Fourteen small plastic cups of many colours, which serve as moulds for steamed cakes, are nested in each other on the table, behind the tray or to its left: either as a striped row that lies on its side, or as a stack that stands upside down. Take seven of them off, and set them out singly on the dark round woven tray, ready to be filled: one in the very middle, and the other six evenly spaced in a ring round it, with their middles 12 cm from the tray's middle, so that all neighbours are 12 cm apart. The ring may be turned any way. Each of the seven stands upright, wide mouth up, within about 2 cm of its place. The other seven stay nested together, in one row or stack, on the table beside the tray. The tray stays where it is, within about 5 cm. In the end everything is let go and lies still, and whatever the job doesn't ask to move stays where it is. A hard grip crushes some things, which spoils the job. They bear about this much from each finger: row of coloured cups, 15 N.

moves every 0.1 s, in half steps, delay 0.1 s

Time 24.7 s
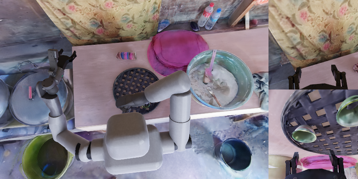C573 R516765316538588529429508570072e547651300 L400710375513525596599502486073e389745254

R494504572495512520500
R494504572495514520500
R491504573497514520500
R491504575498514523500e560538523
R492504571498516525500e564544524
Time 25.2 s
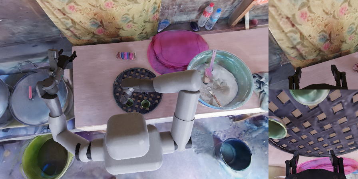C573 R514765335525594523436498577072e559655304 L400710375513525596599502486073e389745254

R491508567495516526500
R490506571497514527500
R493504574497514527500
R493504574497514527500
R491504573496514528500e543554515
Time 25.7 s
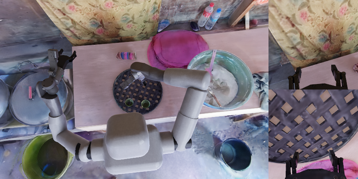C573 R511766352505598518448487584072e571665308 L400710375513525596599502486073e389745254

R492504571496516528500e542558515
R495508570496516530500
R492506571496514530500
R494504572496514530500
R493504574498514531500
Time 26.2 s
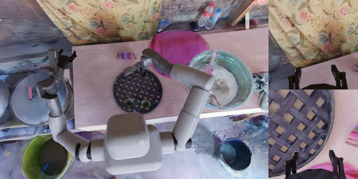C573 R509767370480597515462479590072e578676311 L400710375513525596599502486073e389745254

R495506575496514530500
R496506573496512530500
R496506573496512530500
R496506566496510528500e491560514
R499506544496508518500e492546510
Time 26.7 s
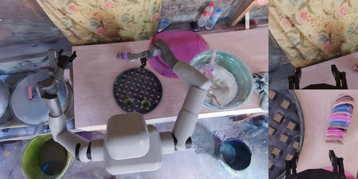C573 R507767388457589515477473594072e578687313 L400710375513525596599502486073e389745254

R496508535497506516500
R492504535498504516500
R499504534497506514500
R499504527498504512500
R498502518499502508500
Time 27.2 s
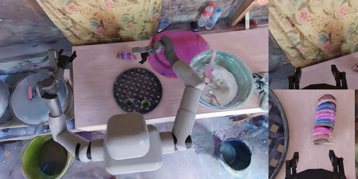C573 R506768396446583515484473595072e575695315 L400710375513525596599502486073e389745254

R498502516497502508500
R497500516497502508500
R498502516500504506500
R499502515500502506500
R499502515499502508500
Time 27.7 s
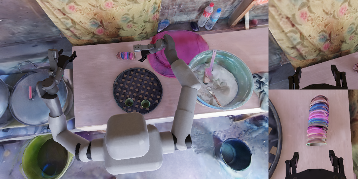C573 R506768400441580515487473595072e571699316 L400710375513525596599502486073e389745254

R498502512498502506500
R500502506
hold
hold
hold
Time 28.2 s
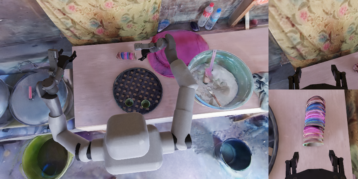C573 R506768401440578515489473596072e567702317 L400710375513525596599502486073e389745254

hold
R488520504499500502500
R477540507501500504500
R470552507498500506500
R473550510498500506500
R485534507499502504495
R494520504500502500495
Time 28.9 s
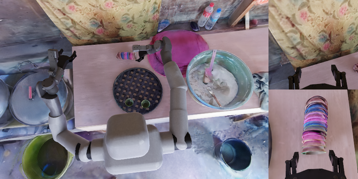C573 R500778403436576514489474596071e557709318 L400710375513525596599502486073e389745254

R502504505502502501493
R497502501500500500493
R502500501500500500493
R499498502500500500493e502498501
R502500501500500500493
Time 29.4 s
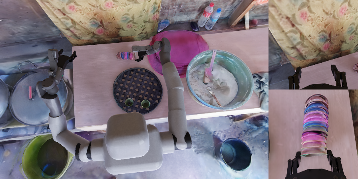C573 R500778404436576514490473596060e554711317 L400710375513525596599502486073e389745254

R502500501500500500495e508498501
R515498501e519496500
R529496502e527492501
R541490504500502500506e538488501
R544488503e538486501
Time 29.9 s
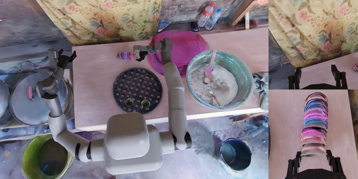C573 R504778404436575514490473596060e557710317 L400710375513525596599502486073e389745254

R528488504
R518466502
R513444500
R511454504
R504482501
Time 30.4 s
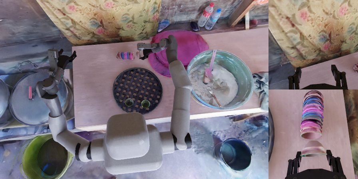C573 R509770404436575515491473596060e564706317 L400710375513525596599502486073e389745254

hold
hold
hold
hold
R500496487500492494500
R497494471500486487500
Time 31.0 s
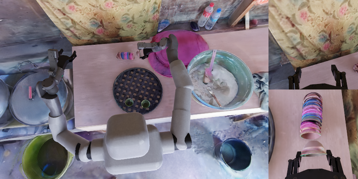C573 R509770403437577513488474596060e566703317 L400710375513525596599502486073e389745254

R491490452504478482500
R489488441505472480500
R483486435507470479500
R481488434512470479500
R477488433514470479500
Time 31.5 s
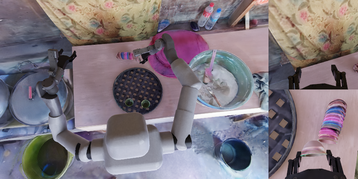C573 R506768389450586505462473588060e573693316 L400710375513525596599502486073e389745254

R476490435515472480500
R472492435518472479500
R472494435518472479500
R467494436520474479500
R467494438522476480500
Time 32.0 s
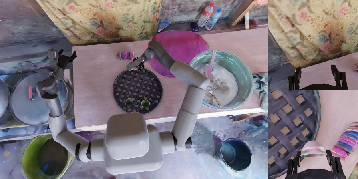C573 R500767373466594510437470572060e576682313 L400710375513525596599502486073e389745254

R465496437522476478500
R463498436522476478500
R461498436521476476500e472476501
R462498438521478476500e465480503
R455500435522480478500
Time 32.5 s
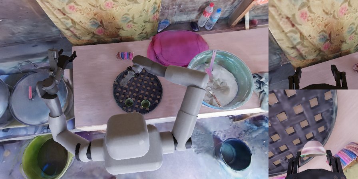C573 R492766359483596524419472552060e570673312 L400710375513525596599502486073e389745254

R459500437524480474500
R458502439523480472500
R459502441523482472500
R459502441523486472500
R459502441523486472500
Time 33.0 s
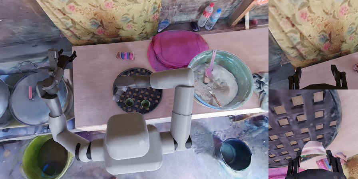C573 R482767344501591542408484536060e552668311 L400710375513525596599502486073e389745254

R464510451519488477500e405500486
R471518462515492480500e419512489
R481528474507496487500
R486530487502496494500
R498522499
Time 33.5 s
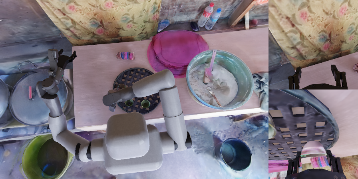C573 R476771336511585552404494529060e534668309 L400710375513525596599502486073e389745254

R499516497
R498508499500500500514
R498504499500500500514
R497488497500500500510
R496476492
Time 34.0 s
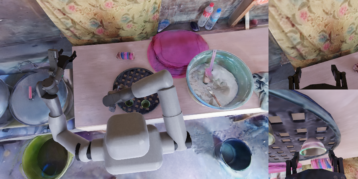C573 R476772336511584553404495529072e533668309 L400710375513525596599502486073e389745254

R495454485e513478492
R495440483e517466489
R493458491
R497484497
hold
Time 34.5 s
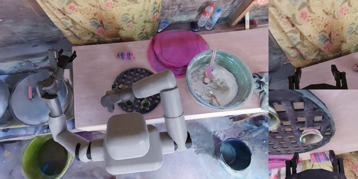C573 R475763334511584553404494529072e535664307 L400710375513525596599502486073e389745254

hold
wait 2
R502502513494504504500
R505504527488508509500
R511504548483516517500
R514506558480520521500
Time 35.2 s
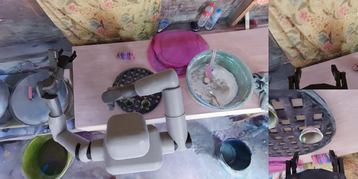C573 R477764338509589546406491534072e541666309 L400710375513525596599502486073e389745254

R518506564481524523500
R519506562483526524500
R522506563484526526500
R522506563486526527500
R525506562487526525500e552526508
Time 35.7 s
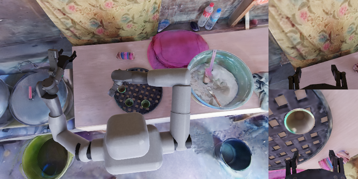C573 R482765354497595531419479555072e556674314 L400710375513525596599502486073e389745254

R524506559487524525500e547526506
R527506562487524525500
R529508563486526527500
R526506564488526528500
R527506562488524528500
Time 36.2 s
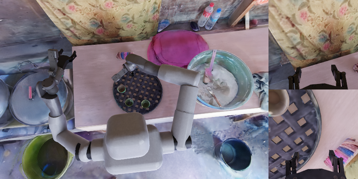C573 R488766369480595522439470574072e567682315 L400710375513525596599502486073e389745254

R527506562486524527500
R529506563486524527500
R531506564488524528500
R531508564488524530500
R531508564486522529500
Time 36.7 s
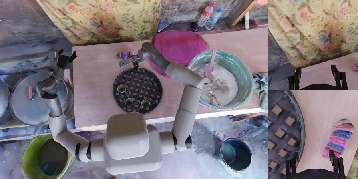C573 R494767384460590517463468587072e574690315 L400710375513525596599502486073e389745254

R530508559487520525500
R520506539492514516500
R513506530495510513500
R510504527493508514500
R515504529493510513500
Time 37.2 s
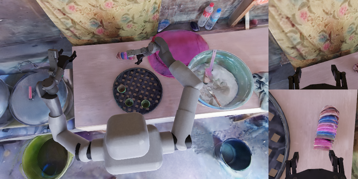C573 R500768394448584516480470593072e574697316 L400710375513525596599502486073e389745254

R510504525494508511500
R505504515497504508500
R504504512498504506500
R504502512498504506500
R505502515495504507500
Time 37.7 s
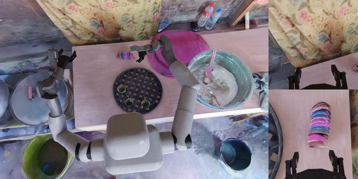C573 R502768399443580516486472595072e572701316 L400710375513525596599502486073e389745254

R504502514495504507500
R505504515498504506500
R504502508
hold
hold
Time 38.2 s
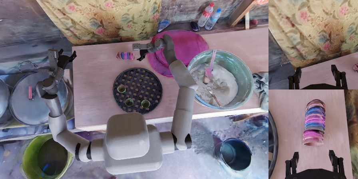C573 R503768401440579516489473596072e568704317 L400710375513525596599502486073e389745254

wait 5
R488520504499502504500
R476538509500502506500
R471552509500500506500
R473550510498502506500
R485534505499502504495
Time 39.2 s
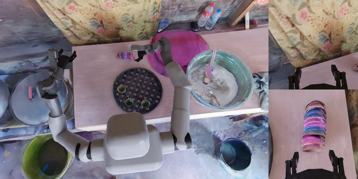C573 R498776403436576516491473596072e562708317 L400710375513525596599502486073e389745254

R495516502499500502495
R501504504500502500493
R499502502500502500493
R500500500500500500493
R503500503500500500493
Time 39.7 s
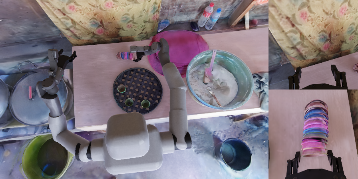C573 R497778403436575516492473596062e558711317 L400710375513525596599502486073e389745254

R502500501500500500493
R498500499500500500495
R515498501
R529496502
R543490504501500498506
